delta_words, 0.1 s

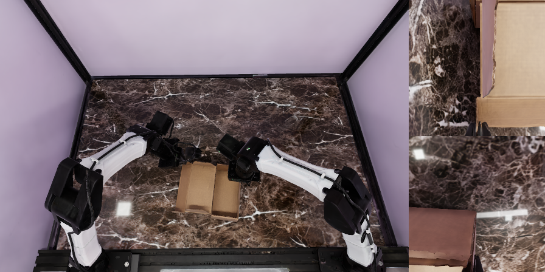R 125 867 235, 0 100 -1, 99 -1 -13, 2. L -82 857 293, 52 85 -7, -11 -1 -99, 1. Camera 908, -1 91 42, 100 1 0

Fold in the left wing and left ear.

R right 0 close 2 L tipaway 0 close 1
